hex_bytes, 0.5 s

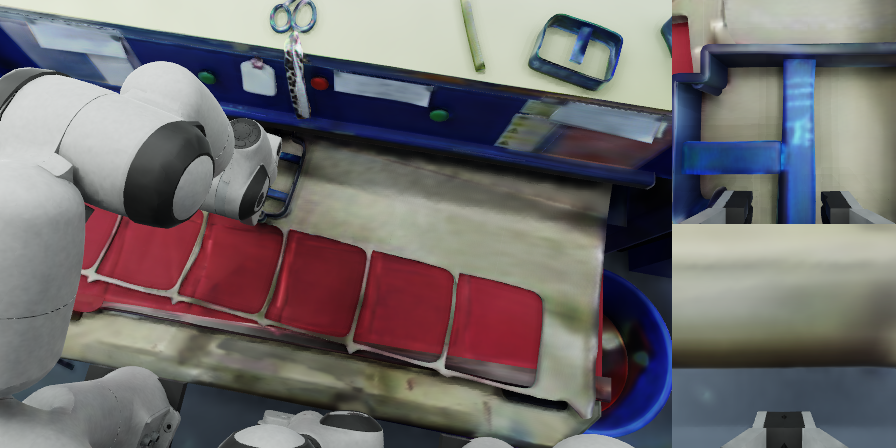R -54 1050 -148, 0 100 3, 98 1 -19, 0. L -171 981 371, -1 100 -1, 26 2 96, 38. Camera 1015, 0 96 28, 100 0 0

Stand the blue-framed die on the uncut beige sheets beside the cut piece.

8008008008007FF802FFF800806806800800800830
